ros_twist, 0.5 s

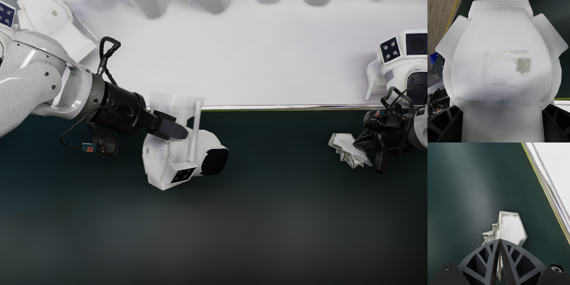R 395 -317 39, 13 36 -92, 94 -35 0, 2. L 381 74 173, -7 -69 -72, 42 63 -65, 65. Camera 144 1 836, 31 0 -95, 0 -100 0

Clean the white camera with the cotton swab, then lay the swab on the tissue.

right_twist: {linear: {x: 0.007, y: -0.004, z: -0.047}, angular: {x: 0.00, y: 0.00, z: 0.00}}
right_gripper: {position: 0.000}
left_twist: {linear: {x: 0.000, y: 0.000, z: 0.000}, angular: {x: 0.00, y: 0.00, z: 0.00}}
left_gripper: {position: 0.025}
